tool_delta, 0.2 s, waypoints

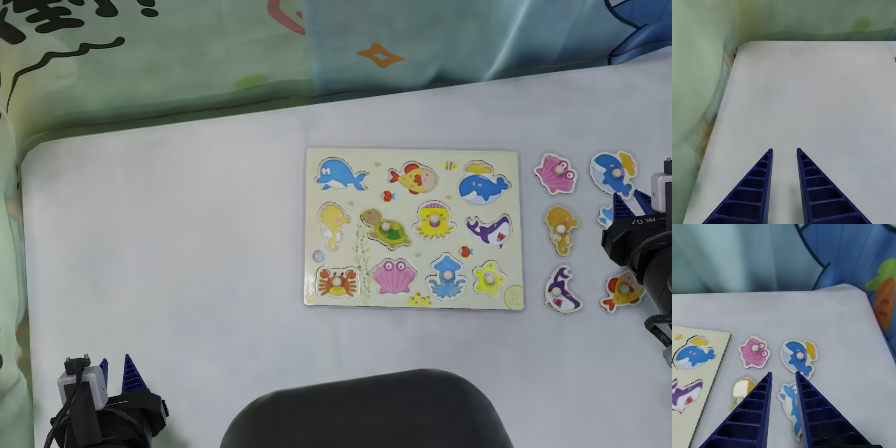R 372 1032 299, -11 62 78, 99 0 14, 26. L -265 1023 88, -16 59 80, 98 0 19, 26. Camera 1134, 0 97 25, 100 0 0

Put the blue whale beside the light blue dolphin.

done
